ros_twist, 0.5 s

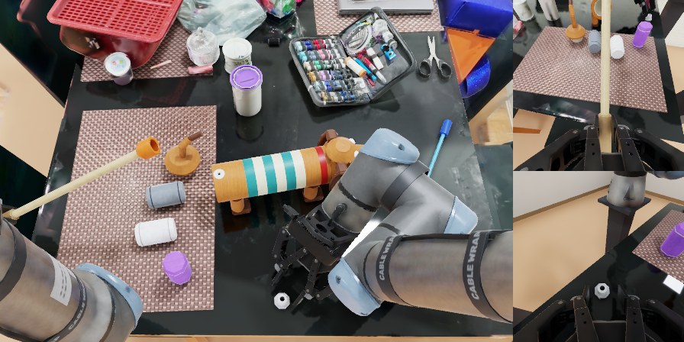R 211 -40 35, -51 50 -71, 70 71 0, 49. L 326 458 89, 11 -57 -82, -98 -19 0, 21. Camera 1 -7 854, 48 3 -88, 1 -100 -2

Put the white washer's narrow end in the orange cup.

right_twist: {linear: {x: -0.010, y: 0.010, z: -0.014}, angular: {x: 0.00, y: 0.00, z: 0.00}}
right_gripper: {position: 0.048}
left_twist: {linear: {x: 0.000, y: 0.000, z: 0.000}, angular: {x: 0.00, y: 0.00, z: 0.00}}
left_gripper: {position: 0.000}
